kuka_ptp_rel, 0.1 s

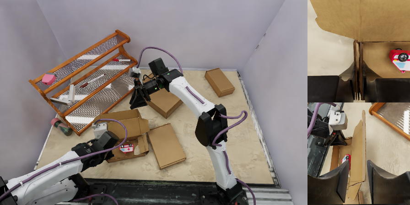R joints 33 133 127 -48 -69 -29, 346 106 204, -34 89 -29, 90 23 -37, 34. L joints -40 57 25 -35 -27 -48, 181 226 32, 56 12 -82, 23 -97 1, 7. Camera -89 -3 856, 56 1 -83, 3 -100 0

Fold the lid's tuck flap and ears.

R: PTP_REL {A1 -0.04, A2 -0.11, A3 0.00, A4 -0.09, A5 -0.05, A6 0.05}
R: GRIP(34.8)
L: GRIP(0.0)
